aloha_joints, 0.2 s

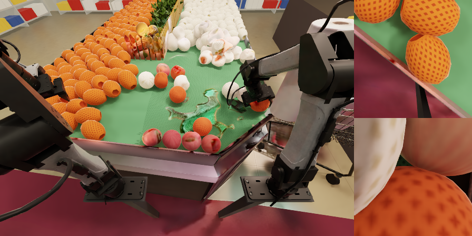R joints 3 113 71 -37 33 0, 388 -347 -7, 18 -54 -82, -5 -84 54, 80. L joints 45 81 86 -78 5 15, 211 470 193, 25 14 -96, 50 -87 1, 94. Camera -121 36 511, 63 4 -78, 1 -100 -4
[0.793, 1.421, 1.504, -1.369, 0.093, 0.256, 1.00, 0.052, 1.980, 1.233, -0.638, 0.578, -0.008, 0.85]

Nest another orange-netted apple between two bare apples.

[0.793, 1.421, 1.504, -1.369, 0.093, 0.256, 1.00, 0.053, 1.937, 1.263, -0.688, 0.589, 0.001, 0.80]
